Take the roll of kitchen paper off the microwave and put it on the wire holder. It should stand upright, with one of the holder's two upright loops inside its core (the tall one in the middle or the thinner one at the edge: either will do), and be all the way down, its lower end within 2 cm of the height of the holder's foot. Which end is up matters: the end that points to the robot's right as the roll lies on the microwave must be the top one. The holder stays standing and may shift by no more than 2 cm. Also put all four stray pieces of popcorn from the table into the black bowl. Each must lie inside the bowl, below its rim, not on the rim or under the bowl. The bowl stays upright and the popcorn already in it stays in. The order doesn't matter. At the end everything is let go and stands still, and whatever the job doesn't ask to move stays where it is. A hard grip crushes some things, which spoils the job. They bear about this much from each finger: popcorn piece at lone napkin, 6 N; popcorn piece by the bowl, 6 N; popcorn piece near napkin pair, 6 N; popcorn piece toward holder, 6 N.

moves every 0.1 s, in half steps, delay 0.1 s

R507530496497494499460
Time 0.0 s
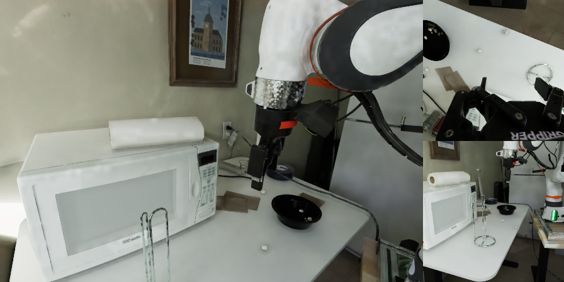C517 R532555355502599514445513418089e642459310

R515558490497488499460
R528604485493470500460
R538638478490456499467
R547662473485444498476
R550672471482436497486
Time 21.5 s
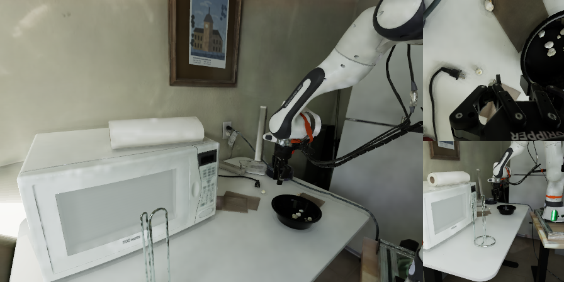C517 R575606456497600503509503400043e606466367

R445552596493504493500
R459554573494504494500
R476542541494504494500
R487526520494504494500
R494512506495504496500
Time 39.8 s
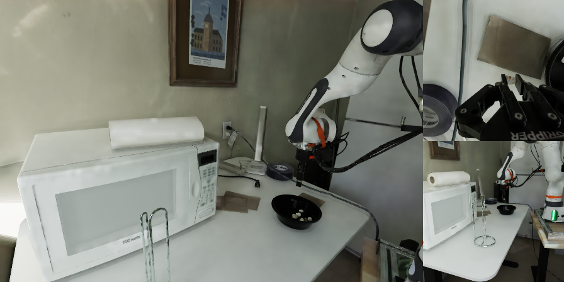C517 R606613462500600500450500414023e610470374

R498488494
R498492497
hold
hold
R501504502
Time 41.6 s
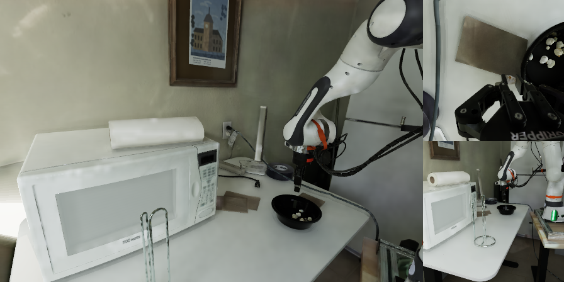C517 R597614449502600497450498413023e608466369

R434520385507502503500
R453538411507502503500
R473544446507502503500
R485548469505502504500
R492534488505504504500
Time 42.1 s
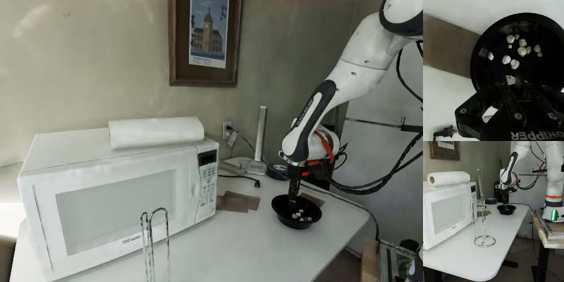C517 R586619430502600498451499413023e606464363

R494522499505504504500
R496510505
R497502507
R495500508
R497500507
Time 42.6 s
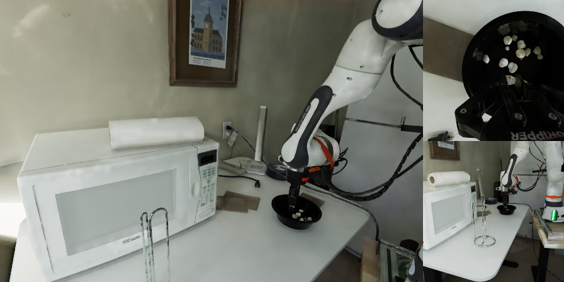C517 R586623428502600499450500413023e604465365

R498500504
hold
hold
hold
hold
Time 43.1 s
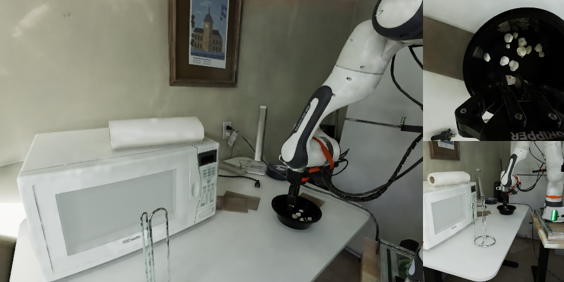C517 R585623429500600500449500414023e605465365

hold
hold
R500500500499500498522
R500500500499498498522
R500468500499500498519
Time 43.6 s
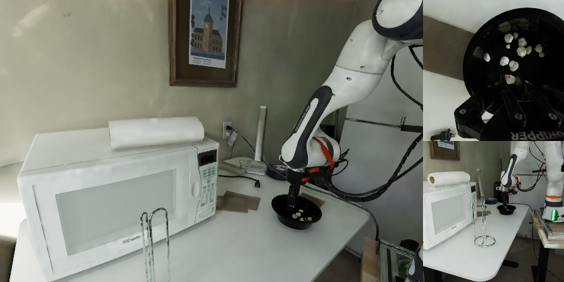C517 R585623429500600500449500414030e605465364

R500436500499500498510
R488384500498500501500
R478340500497502502500
R453312501482508516500
R436300500469514529500
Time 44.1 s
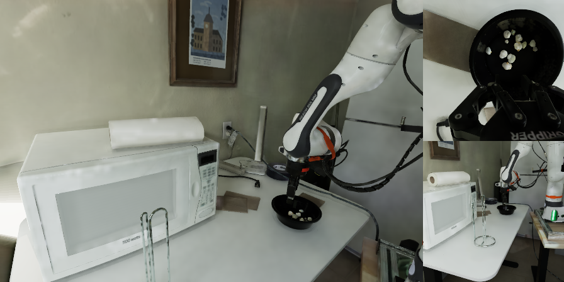C517 R583611430499600499450499413045e609461358

R411310505453520546500
R390326510444520557500
R375352520438520563500
R369374529435520565500
R366396535430520566500
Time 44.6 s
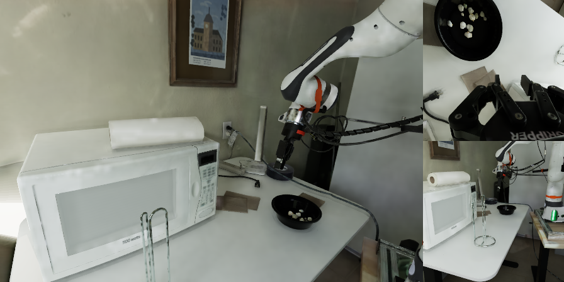C517 R564577430464589473446457428045e617457349

R365410541429520567500
R364416546428518565500
R364414546430518566500
R358408545431516563500
R352402539433516562500
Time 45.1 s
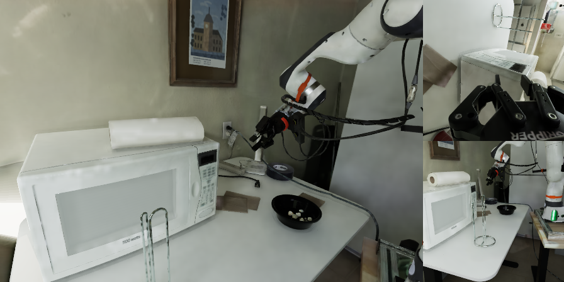C517 R538557434425546452469412464045e610464365

R349402532439512553500
R351404523445510544500
R364418510461502527500
R380430501475498513500
R406452491486494504500
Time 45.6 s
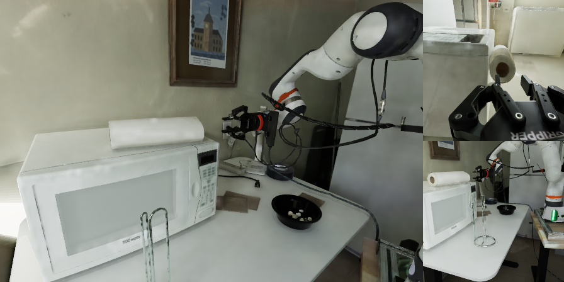C517 R510540439411503454499400495045e604472376

R425470486492494498500
R451488491492496495500
R472498497494498494500
R485502502494498494500
R490504504494498494500
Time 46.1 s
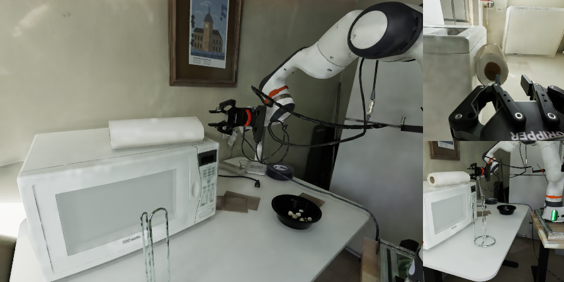C517 R499535437412499452502400497045e601473376

R490502504494498494500
R490502504494498494500
R492502503495498496500
R494504502
R496504500
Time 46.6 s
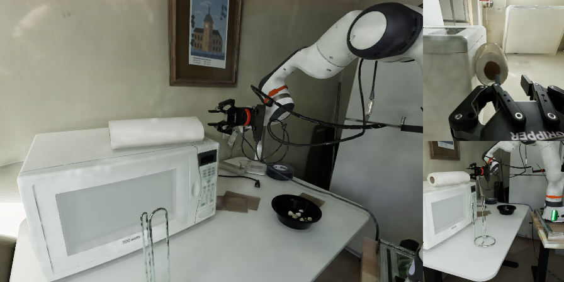C517 R499534437412499452501400500045e601473376

R497504499
hold
hold
hold
hold
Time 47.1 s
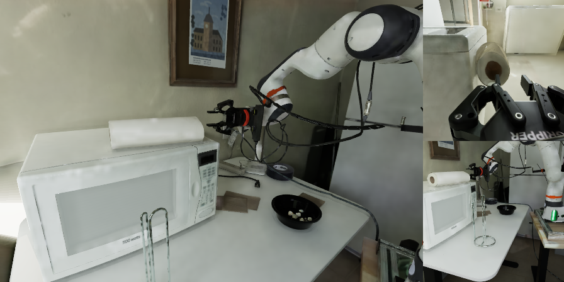C517 R498535437412500452500400500045e600474377

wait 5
R486500490
R469502482
R456504476
R446506475
R449504480
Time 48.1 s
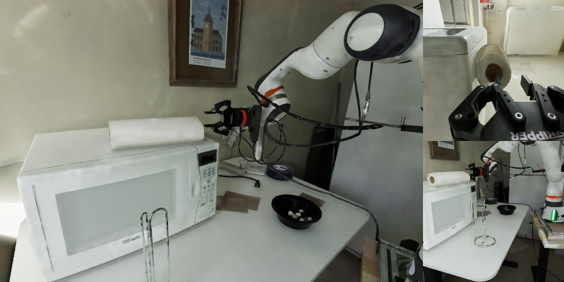C517 R494535435413500451500400500045e599474376

R457504485
R466502488
R470502490
R471502492
R470502490
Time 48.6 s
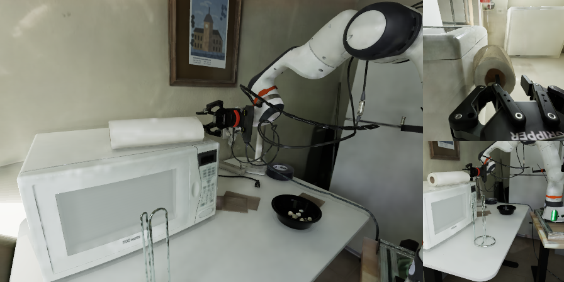C517 R487536431413501450499400500045e597474375

R470502490
R470502490
R477502493
R485502498
R490502504
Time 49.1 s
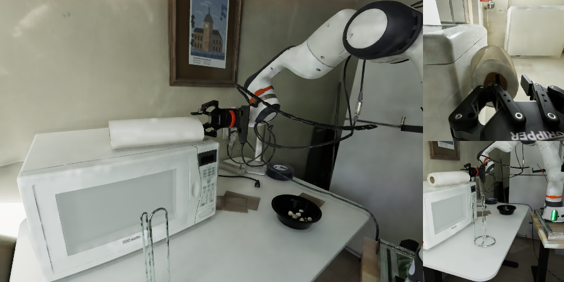C517 R483536428413501450500400500045e595474374

R493502504
R494502506
R495502503
hold
hold
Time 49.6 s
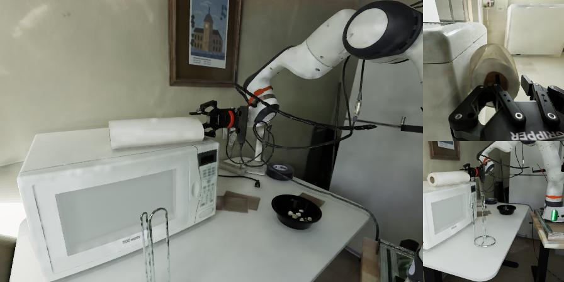C517 R482536429413500451500400500045e595474374

hold
R506500501
hold
hold
R501500494
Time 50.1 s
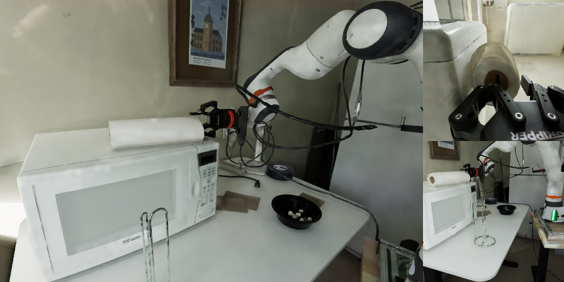C517 R482536429412500452500400500045e595474375

R501500494
R501500494
hold
hold
hold
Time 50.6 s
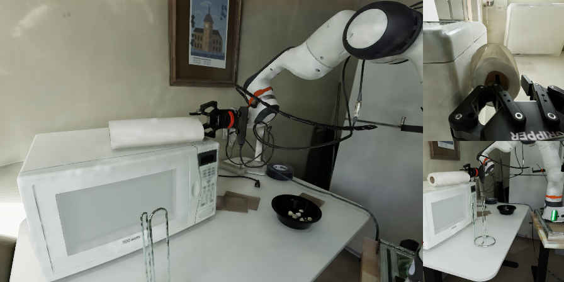C517 R482536429412500452500400500045e595474374

hold
hold
R502498499500500500460
R502496499500500500460
R502498499500500500460
R502498499500500500467
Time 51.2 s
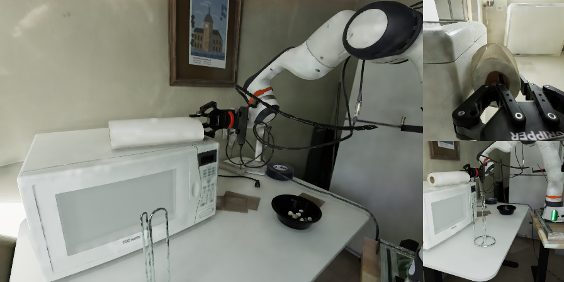C517 R482536429412500452500400500028e595474374

R501502497499500498476
R501504497499500498481
R501504497499500498481
R502504499499500498481
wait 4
R502486499502498499490
R502468499503496498490
R500436500514488496490
R499404503523482495490
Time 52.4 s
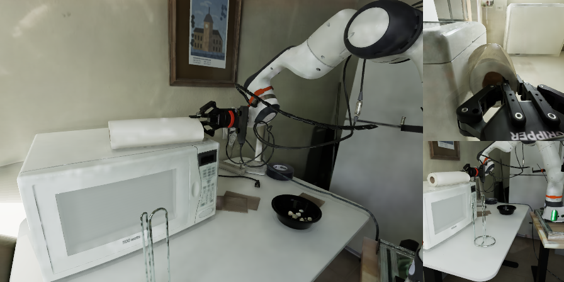C517 R482535429413500452500400499019e596473374

R500378496535472492490
R501364487544464491490
R501372476551456491490
R497384469553454490490
R489398460555452489490
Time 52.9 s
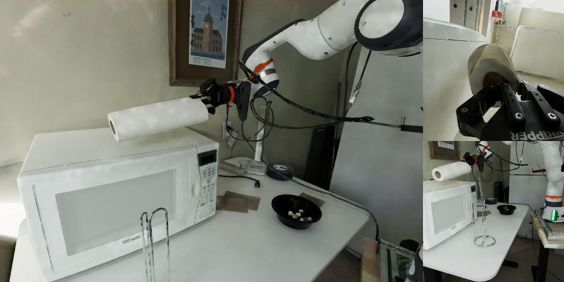C517 R484516425423517439498403475019e598470370

R484406456555452489490
R480408446557452490490
R477408441557452490490
R474410433557452490490
R473412427556452488490
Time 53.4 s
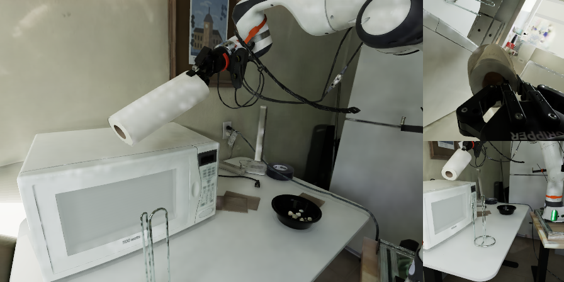C517 R482498412444545430505418443019e594470367

R472420418556452488490
R472426411557454490490
R474436403557454490490
R476444395557454490490
R480456387558456491490
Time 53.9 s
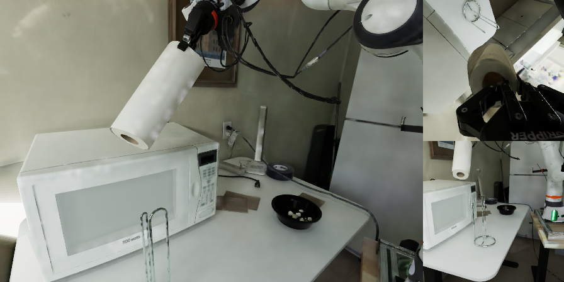C517 R479483392469572438521441422019e587471363

R482466381558456491490
R490480372558456491490e453502433
R496488363558454494490e475484416
R505500359556454495490
R518504356553456495490
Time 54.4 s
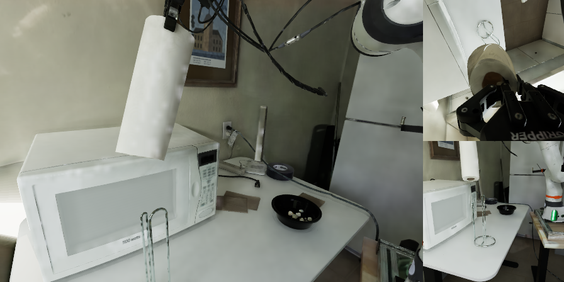C517 R477479364489592462541469414019e579471351

R530512365549460495490
R536518373546464497490
R535532395540468496490
R533544410536472496490
R525554439528478499490
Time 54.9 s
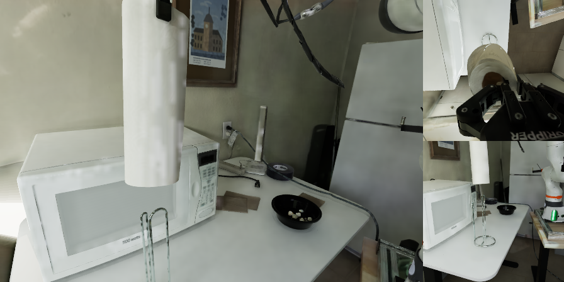C517 R481481336500599489560491421019e585464335

R516560462522482500490
R511552488513488501490
R508544505509492504490
R505524511505496504490
R503508512503496505490
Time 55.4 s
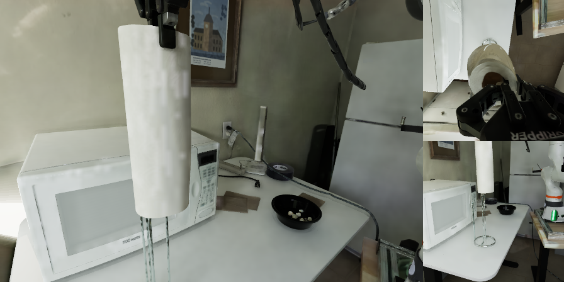C517 R483492328503600498566497425019e593460330

R500496512503496505490
R496490512504496507490
R493490511504498507490
R491490513503498505490
R494492509
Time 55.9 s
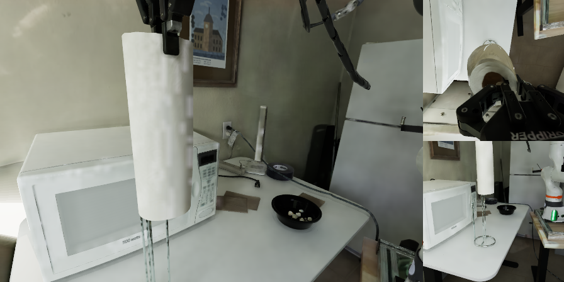C517 R484493328502600499567498425019e596459330

R494494506
R495496503
R496498500
hold
hold
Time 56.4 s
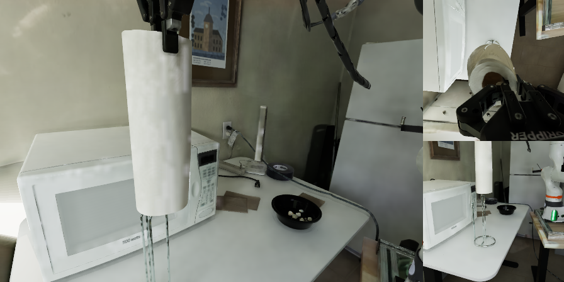C517 R484492329501600500567499426019e596459330

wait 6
R494500502
R490502504
R486504504
R484506505
R486512504
R489516502
R493520500
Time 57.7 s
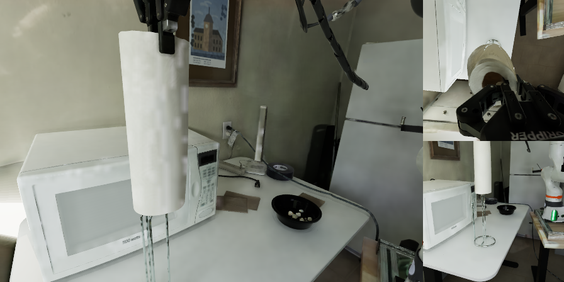C517 R482493330501600500567499426019e595459330

R496522500
R497526499
R500530500
R503532501
R506532501
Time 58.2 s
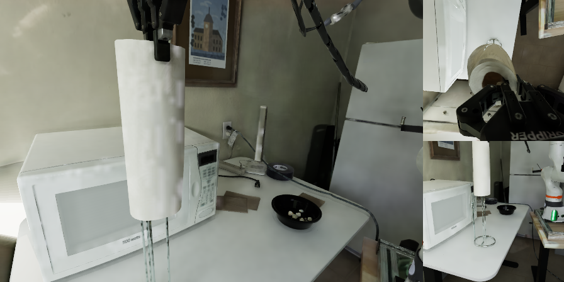C517 R481495330501600500567499426019e594459330

R507532500
R510530501
R512522500
R513518501
R513514501
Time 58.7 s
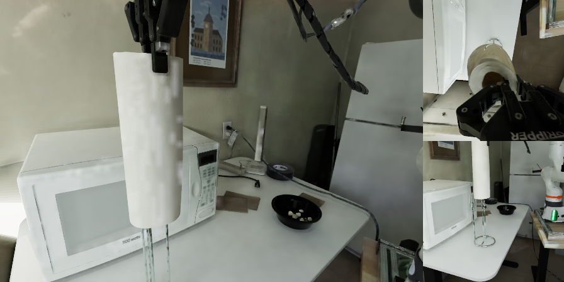C517 R480499330501600500567499426019e594459330

R513512501
R513510501
R513508501
R513508501
R510506501
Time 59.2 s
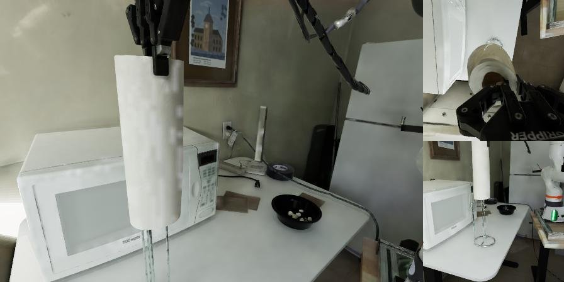C517 R480500330501600500567500426019e595459330

R507506500
R504504500
hold
hold
R499496498
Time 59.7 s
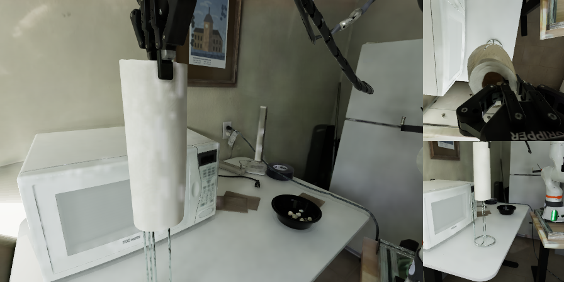C517 R482501330501600501567500426019e597458330

R498496497
R499496498
R498496497
R498496497
R498496497
R499496498
R499496498
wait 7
R500514500
R500528500
R500552500
R500574500
R499598503
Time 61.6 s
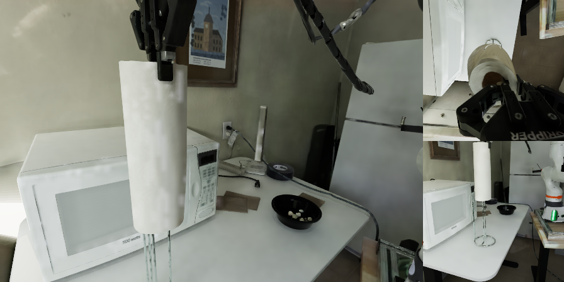C517 R482503330502600500567499426019e597458330

R501612502
R507620503
R511624502
R514626503
R515626502
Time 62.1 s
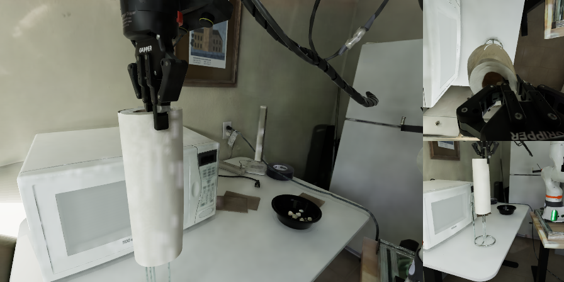C517 R480522330503600500567498426019e598458330

R517624504
R518624503
R518620503
R517616504
R514606503
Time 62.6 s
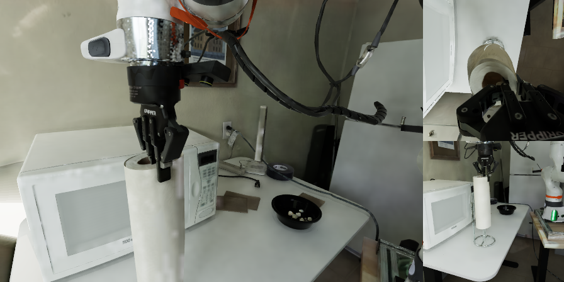C517 R481543330503600499567498426019e598458330

R511598502
R508586502
R508576502
R507562503
R507552503
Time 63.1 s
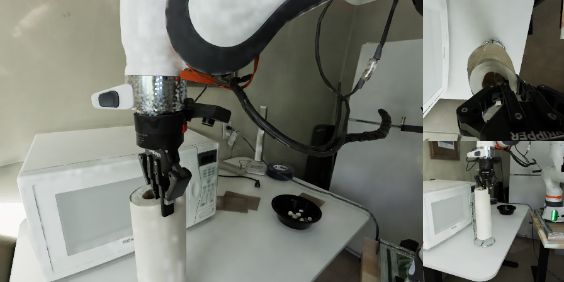C517 R481559330503600499567497425019e596459331

R507536503
R507524503
R505514504
R505510504
R505510504
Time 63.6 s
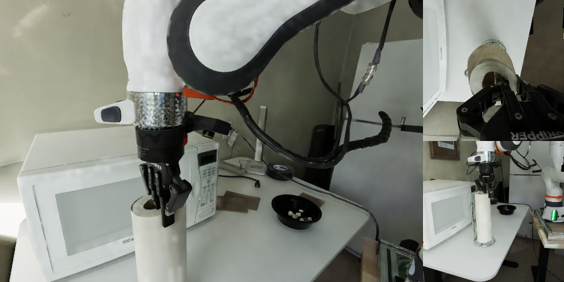C517 R482563330502600499567497425019e595459331

R507508503
R507506503
R507506503
R505504504
R504504502
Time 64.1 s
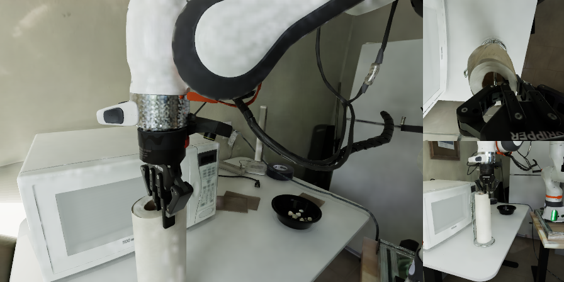C517 R482564330501600499567499426019e595459331

R503504501
R503504501
R503504501
hold
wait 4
R501502502500500500514
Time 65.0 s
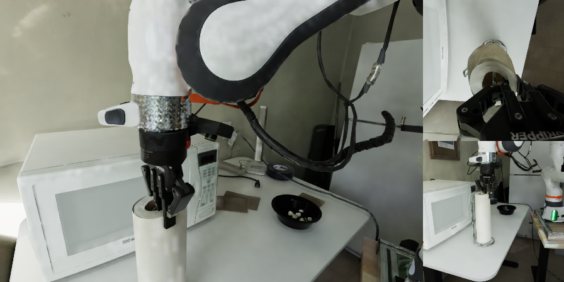C517 R482564330500600500567500426019e596459331

R501502502500498500512
R501502502500500500512
R500500500500500500505
R496496498
R492492498
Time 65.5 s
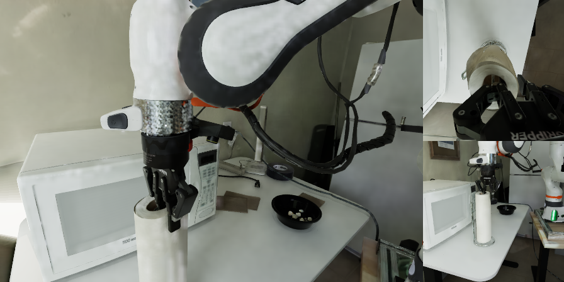C517 R483565330502600501568499426031e596459331

R491474496
R491460496
R493432497
R498408497
R511398495
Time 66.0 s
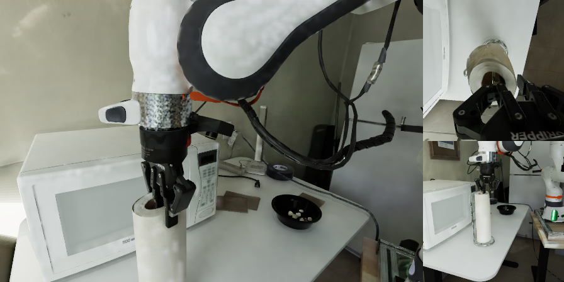C517 R482562331500600501568501426030e597459330

R523398495
R533418493
R540438491
R532460491495500496500
R525478491495500496500
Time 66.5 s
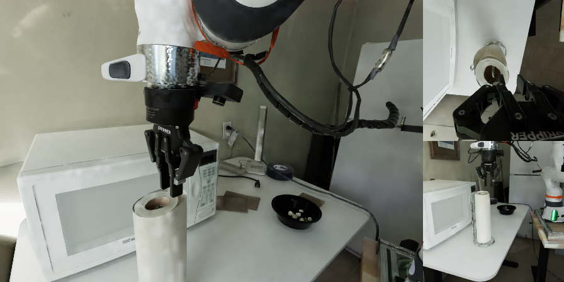C517 R485547331499600502567502426030e603457330

R520488490495500496500
R517494489495500496500
R515494490495500496500
R515492490495500496500
R512492490495500496500
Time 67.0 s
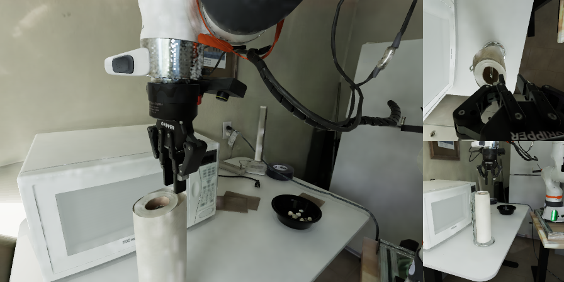C517 R486546331500600502567502426030e604456329

R509492492
R504494495
hold
hold
hold
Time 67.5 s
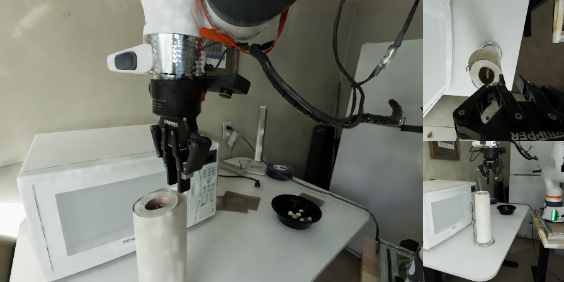C517 R488545330501600500567499426030e605456329

hold
hold
hold
hold
hold
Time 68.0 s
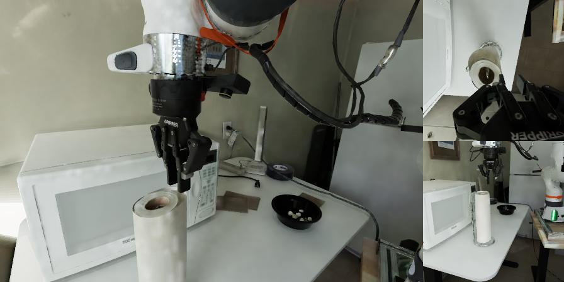C517 R488545330501600500567499426030e605456329

hold
hold
hold
hold
hold
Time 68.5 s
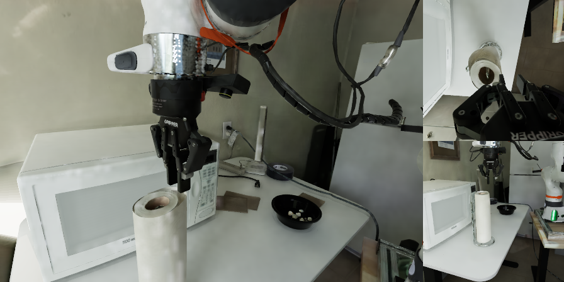C517 R488545330501600500567499426030e605456329

done
